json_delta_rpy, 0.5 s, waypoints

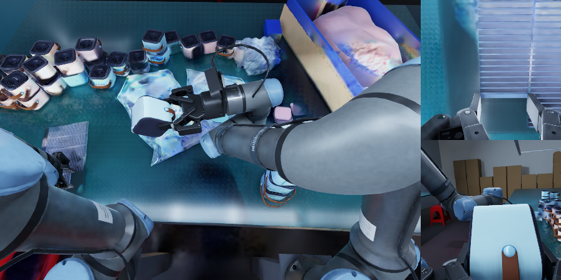R 394 140 304, -24 97 -4, 97 24 -4, 71. L 295 517 13, 0 0 -100, 97 23 0, 52. Camera 94 -6 768, 45 2 -89, 4 -100 -1

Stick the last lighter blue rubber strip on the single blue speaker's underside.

{"right": {"rotation": {"roll": 0.1, "pitch": 0.0, "yaw": 0.0}, "grip": 0.62}, "left": {"position": {"x": 0.4, "y": 0.5, "z": 22.7}, "rotation": {"roll": 0.1, "pitch": -0.1, "yaw": 0.0}}}
